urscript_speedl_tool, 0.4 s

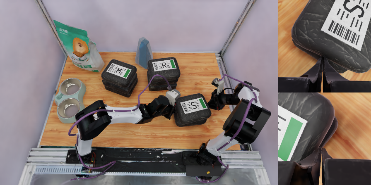R 375 863 426, -63 68 38, 71 30 64, 0. L 183 851 389, 77 46 44, 59 -26 -77, 0. Camera 947, -1 86 51, 100 1 0

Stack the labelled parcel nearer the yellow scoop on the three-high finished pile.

speedl(in_tool([0.027, -0.018, -0.024, 0.00, -0.01, 0.00]), a=5) # right
rq_move(255) # right
speedl(in_tool([0.026, -0.006, -0.017, 0.06, 0.01, 0.00]), a=5) # left
rq_move(255) # left
